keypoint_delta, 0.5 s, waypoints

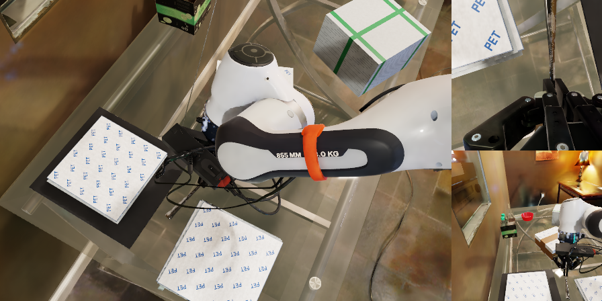R -1 784 320, -20 96 -21, -73 0 69, 8. Camera 801, 5 89 45, 100 -6 0

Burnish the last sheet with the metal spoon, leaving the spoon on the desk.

R502499500497501506508501495
